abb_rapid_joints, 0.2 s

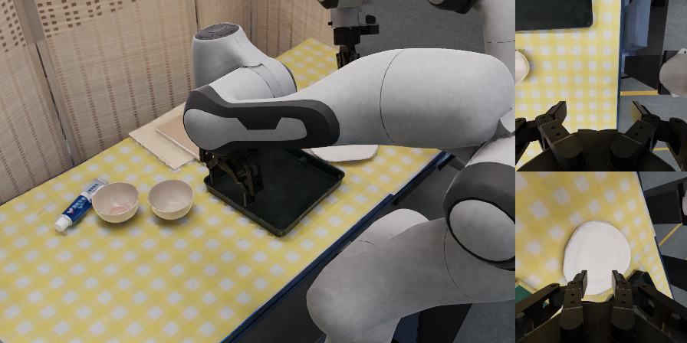R joints -10 27 -8 -101 13 100 54, 518 -369 157, -39 28 -88, -74 47 48, 34. L joints 1 -40 1 -154 1 111 45, 319 260 296, -6 0 -100, -100 -2 6, 85. Camera -222 719 1008, 52 -51 -68, -70 -72 0
T_ROB_R: MoveAbsJ [-9.5,26.5,-8.5,-101.2,12.5,99.5,54.5], vmax, fine, tool0;
T_ROB_R: g_MoveTo 33.6;
T_ROB_L: MoveAbsJ [0.8,-39.7,0.7,-154.4,0.6,111.4,45.2], vmax, fine, tool0;
T_ROB_L: g_MoveTo 84.9;

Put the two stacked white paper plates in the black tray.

T_ROB_R: MoveAbsJ [-12.8,46.7,-7.9,-76.6,15.7,89.2,58.2], vmax, fine, tool0;
